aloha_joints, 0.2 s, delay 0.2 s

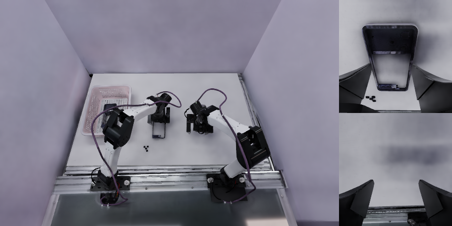R joints 27 90 60 -47 8 31, 259 -175 65, 26 -1 -96, -7 -100 -1, 91. L joints -37 123 93 -48 -8 -34, 345 52 20, 25 -1 -97, -3 -100 0, 80. Camera -158 5 961, 52 -2 -85, -3 -100 1
[-0.641, 2.145, 1.619, -0.838, -0.143, -0.596, 0.88, 0.473, 1.570, 1.049, -0.818, 0.135, 0.536, 1.00]

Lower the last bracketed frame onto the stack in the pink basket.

[-0.612, 2.080, 1.716, -0.999, -0.142, -0.568, 0.72, 0.473, 1.570, 1.049, -0.818, 0.135, 0.536, 1.00]
